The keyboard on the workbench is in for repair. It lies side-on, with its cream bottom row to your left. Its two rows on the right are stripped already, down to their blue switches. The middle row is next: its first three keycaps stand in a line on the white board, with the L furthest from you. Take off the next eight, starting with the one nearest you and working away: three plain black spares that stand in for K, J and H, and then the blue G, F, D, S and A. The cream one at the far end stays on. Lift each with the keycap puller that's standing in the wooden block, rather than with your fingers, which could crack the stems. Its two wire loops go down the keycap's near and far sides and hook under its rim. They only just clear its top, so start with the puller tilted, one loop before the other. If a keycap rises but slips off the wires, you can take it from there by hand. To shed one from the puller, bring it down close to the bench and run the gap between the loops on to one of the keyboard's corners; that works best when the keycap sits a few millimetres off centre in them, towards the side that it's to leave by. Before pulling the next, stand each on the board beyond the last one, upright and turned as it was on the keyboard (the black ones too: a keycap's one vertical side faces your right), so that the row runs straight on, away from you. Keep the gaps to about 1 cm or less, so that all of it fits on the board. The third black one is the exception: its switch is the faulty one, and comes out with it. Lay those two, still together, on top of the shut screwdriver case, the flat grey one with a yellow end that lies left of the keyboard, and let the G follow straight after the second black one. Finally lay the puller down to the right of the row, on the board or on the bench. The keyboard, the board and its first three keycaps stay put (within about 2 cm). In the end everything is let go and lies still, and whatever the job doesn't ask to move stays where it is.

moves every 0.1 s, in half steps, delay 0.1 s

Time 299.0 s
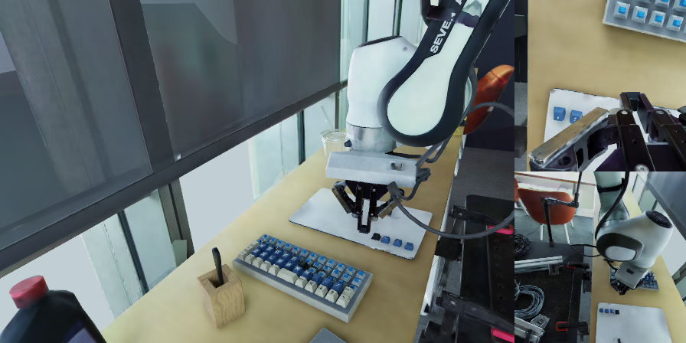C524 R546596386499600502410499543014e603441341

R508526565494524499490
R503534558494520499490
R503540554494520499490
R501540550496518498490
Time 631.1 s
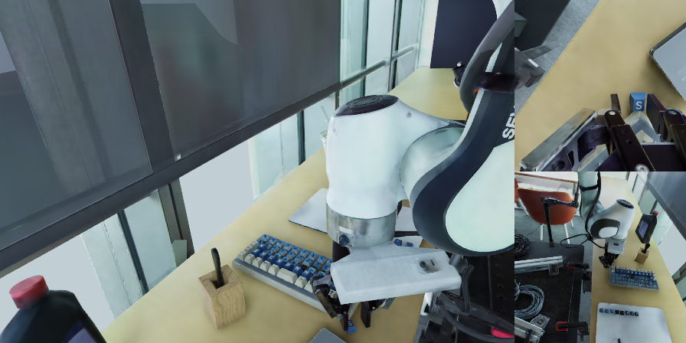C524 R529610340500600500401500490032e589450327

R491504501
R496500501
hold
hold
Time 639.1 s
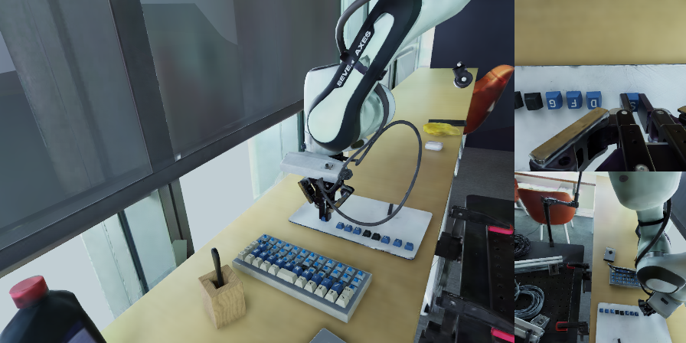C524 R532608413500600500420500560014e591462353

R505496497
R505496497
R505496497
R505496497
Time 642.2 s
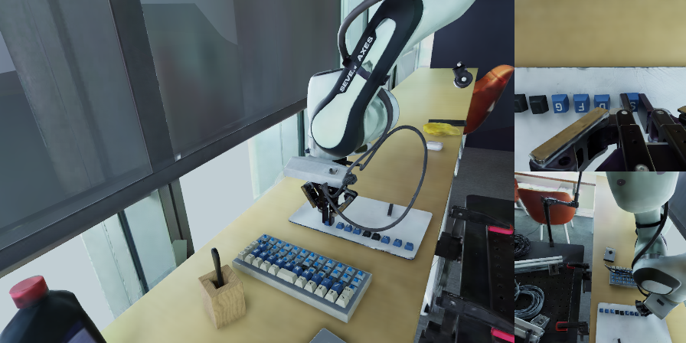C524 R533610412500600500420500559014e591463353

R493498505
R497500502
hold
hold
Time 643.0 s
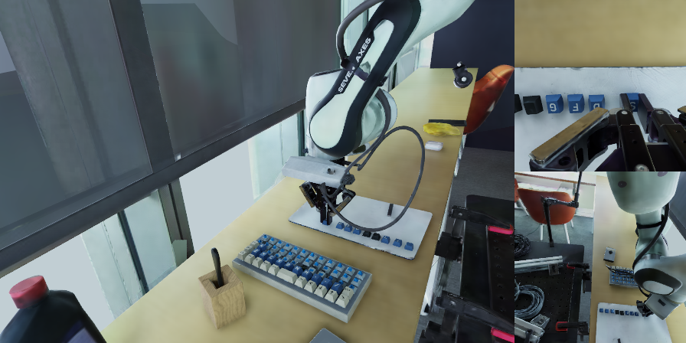C524 R532610413500600501420499559017e590463353

hold
R503498498
hold
hold
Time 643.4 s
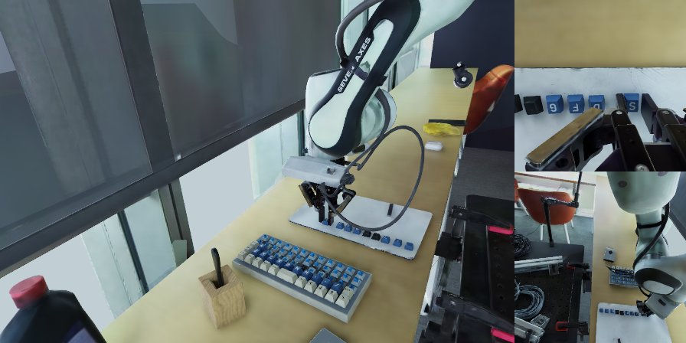C524 R532610413500600500420500559022e590463353

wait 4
R503496501
R503492501
R504484499
R503476498
R503472498
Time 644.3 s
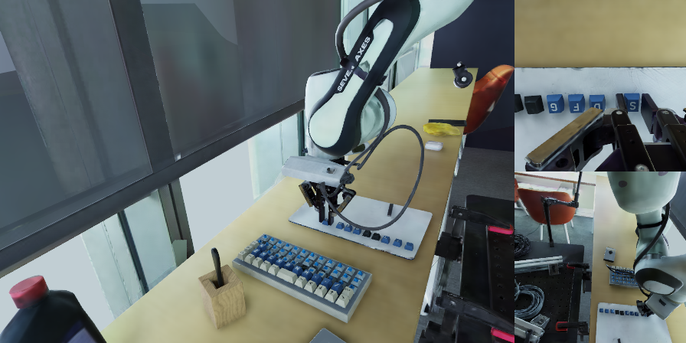C524 R532609413500600500420500560022e591463353

R503468498
R498472501
R492478506
R480486514
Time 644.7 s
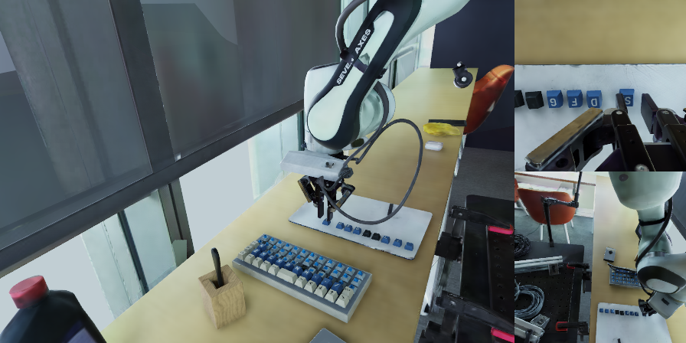C524 R532607413500600500420500560022e591462353

R467494523
R465504526
R464518529
R474530525
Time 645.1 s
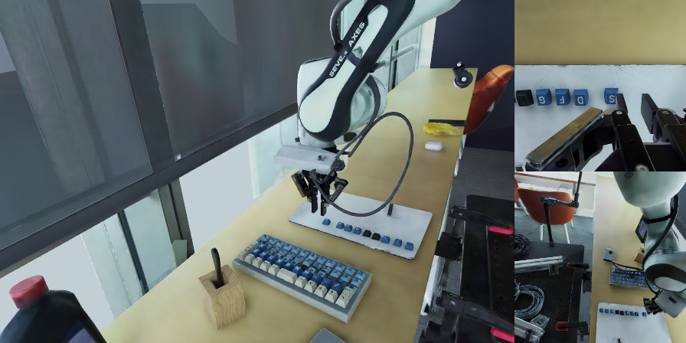C524 R528604416499600499419500559022e591463353

R482538520
R492536513
R497532509
R502522503
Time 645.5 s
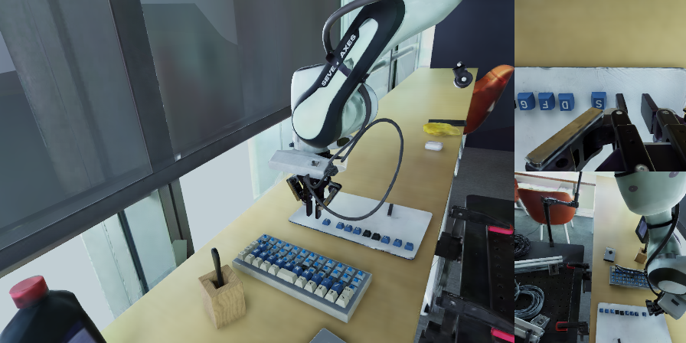C524 R526608417500600499419501559022e589467355

R507512500
R509506496
R511504495
R516502491
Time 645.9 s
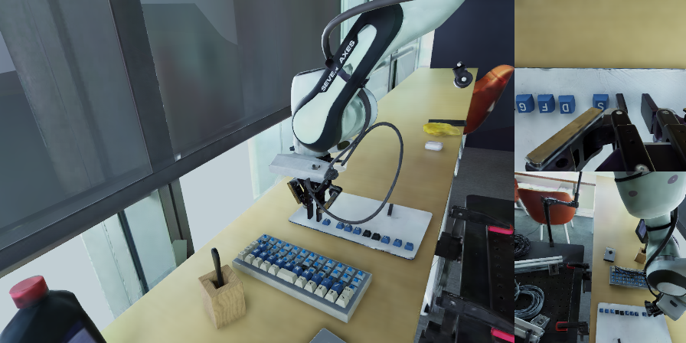C524 R526610417501600499419501559022e588468355

R521500488
R519498489
R516496491
R512492492
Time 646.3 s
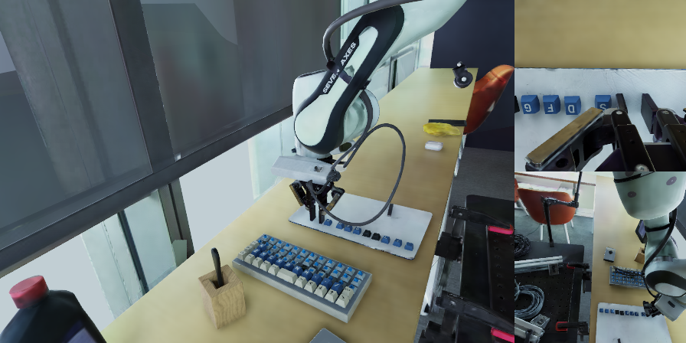C524 R527611416501600498419502559022e589468355

R510492493
R510492493
R508492494
R507492493
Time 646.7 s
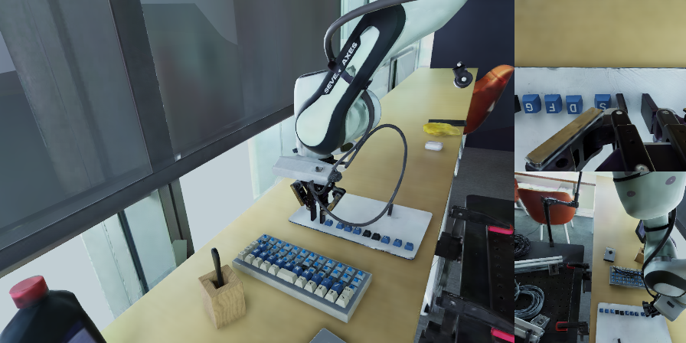C524 R528611416501600499419501559022e589467355

R504494492
R502496492
R498498494
hold
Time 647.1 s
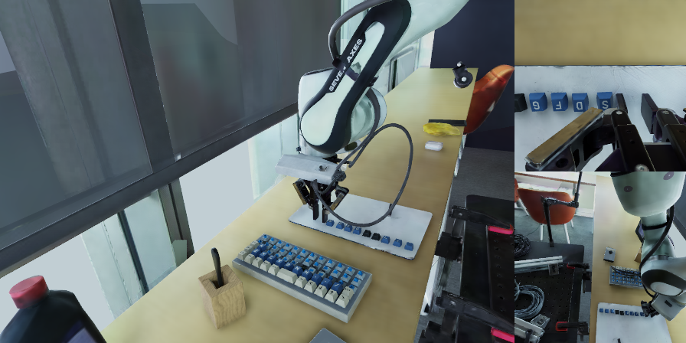C524 R529610415500600500419500559022e589466354

hold
R498504504
R499504506
R499504506
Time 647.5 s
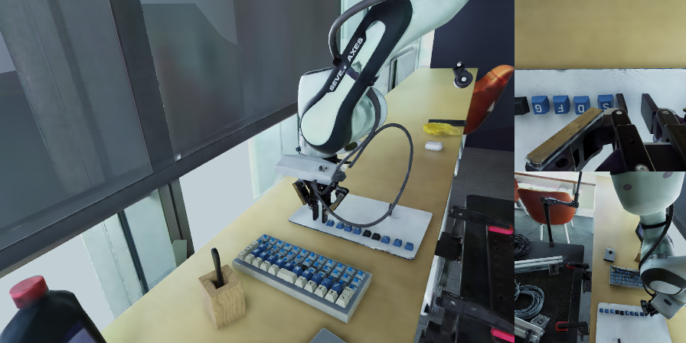C524 R529609415500600500420500560022e589465354

R499504506
R499504506
R499504506
R499504506
R499504506
R499504506
R499504506
R499504506
R498504504
R498502504
hold
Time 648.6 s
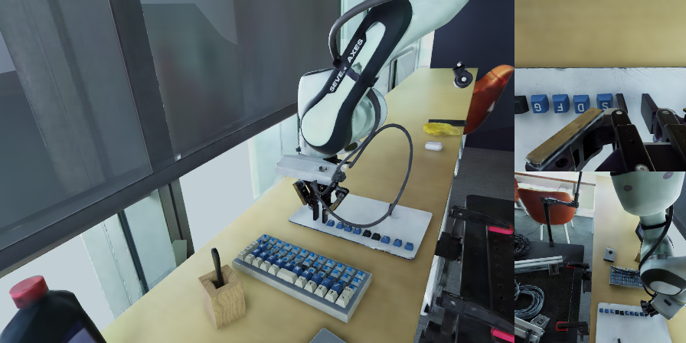C524 R529610415500600500420500559022e589465354

hold
hold
R498492501498500501506
R498486501498500501506
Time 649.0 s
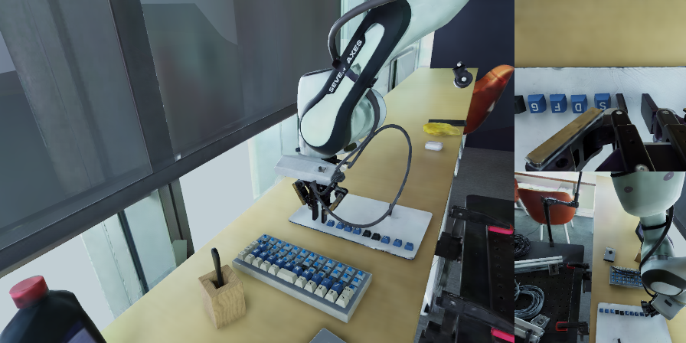C524 R529610416500600500420500560023e589466354

R497472499498500501505
R499460498
R501444494
R503430491
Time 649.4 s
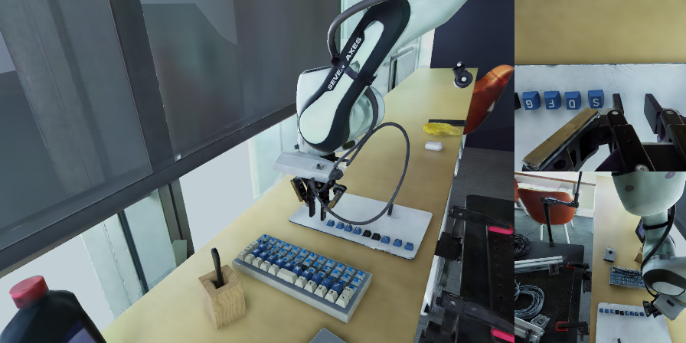C524 R528608417499600501420498560028e590465354

R500434476496492498500
R495442460495486496500
R480450436495474496500
R469454415495464496500
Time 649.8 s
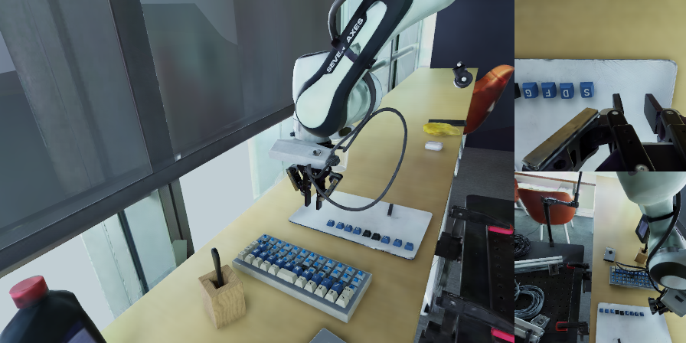C524 R525601418498600502418498557028e591462353

R474462419495466496500
R472458417495462496500
R472456417495458496500
R479458427495464496500
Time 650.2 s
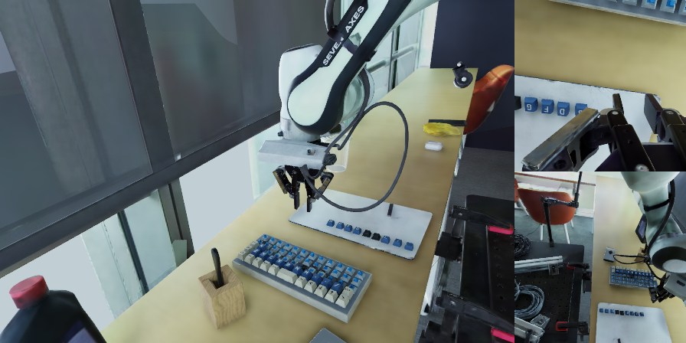C524 R517597409499600502410498543028e590460349

R476456422495462496500
R472454420495458496500
R478460428495464496500
R474456426495462496500
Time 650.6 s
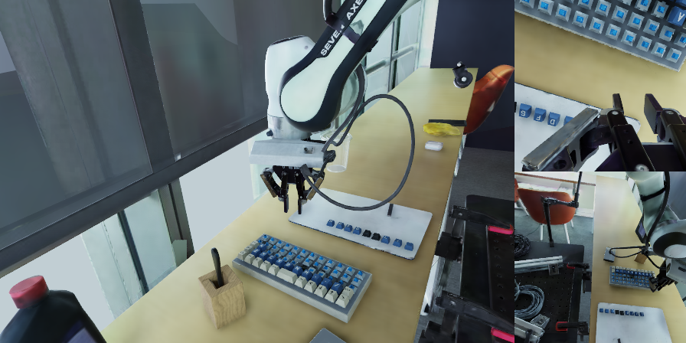C524 R510592399499600502403498525028e590457346

R467454423495458496500
R474460433495462496500
R467458430498460497500
R465456427498458497500
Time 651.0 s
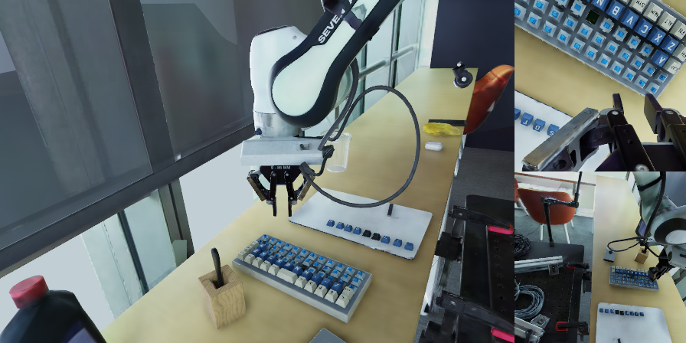C524 R504588391498600501400498508028e590456343

R470462435497462495500
R467458430497460495500
R463456428497458495500
R470462435497462495500
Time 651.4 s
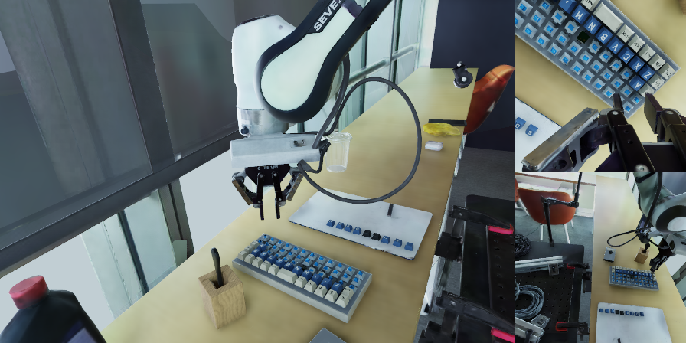C524 R498584383498600501400499492028e589455340

R465460432497460495500
R463458428497458495500
R470462438498462497500
R465462434498460497500
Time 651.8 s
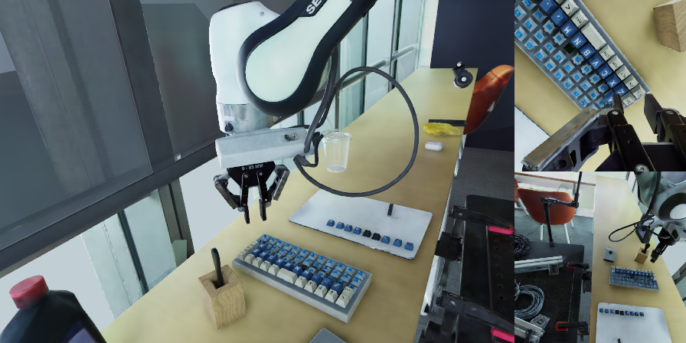C524 R491579375498600501403499474028e588455338

R461464429497458495500
R468468435497462495500
R464478437497468495500
R468490442498474497500
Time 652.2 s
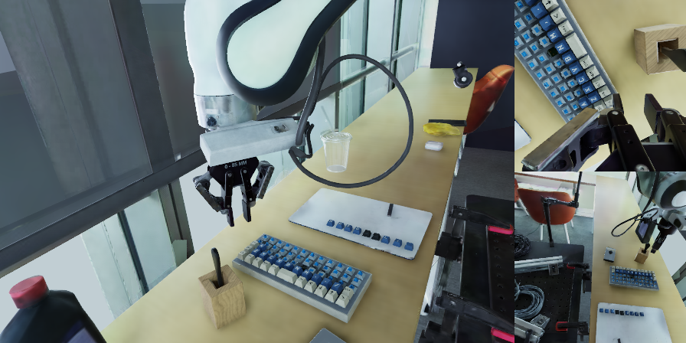C524 R484574365498600501410499457028e587455336

R468500447499480496500
R472504452499482496500
R481504462498486494500
R486506469497488495500
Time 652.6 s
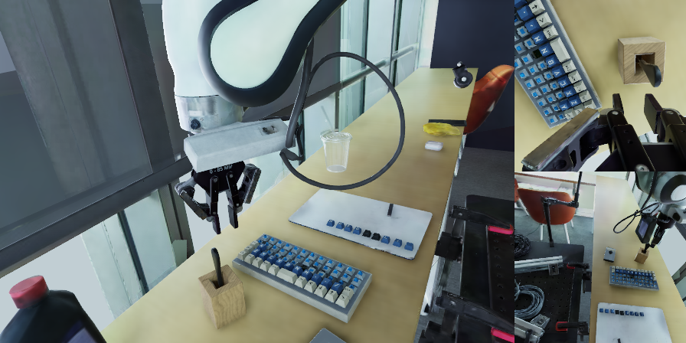C524 R479574360498600501412499452028e586457334

R489506473497492495500
R489506473498492497500
R491506472498492497500
R490506471498494497500
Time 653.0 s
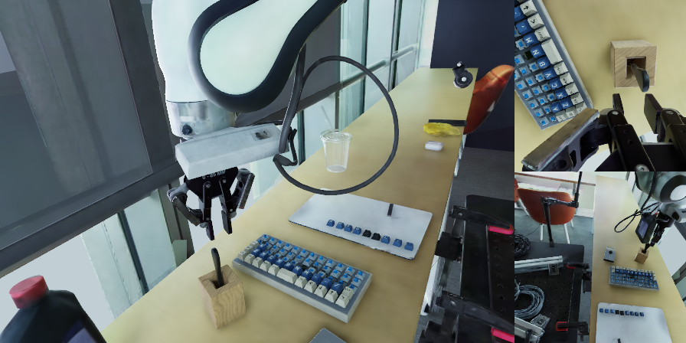C524 R477575358498600501413499450028e584459333

R489504469497494495500
R491504472498494494500
R495502475498496494500
R498502479
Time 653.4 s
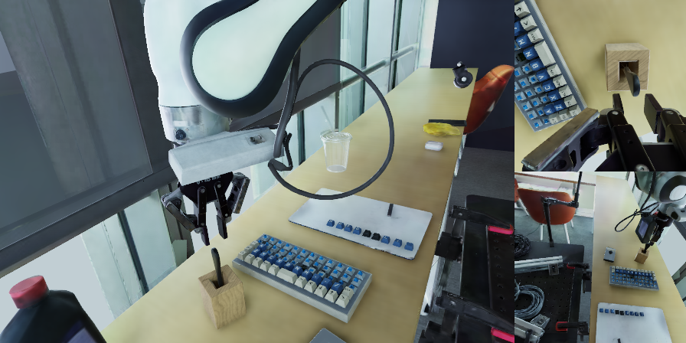C524 R475575356499600500414499449028e583461333

R502500482
R504500485
R504498485
R506498484
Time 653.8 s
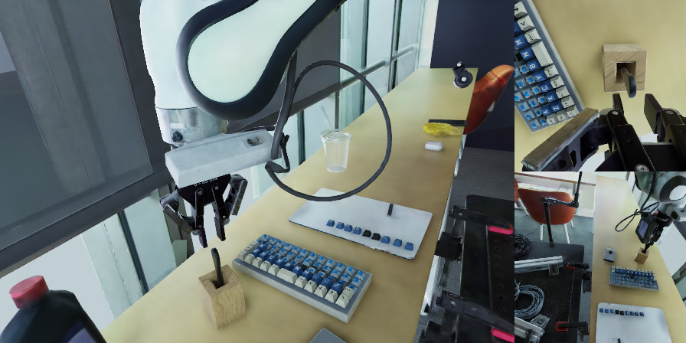C524 R475576355499600500414499449028e582461333

R503498486
R502500489
R501500494
hold
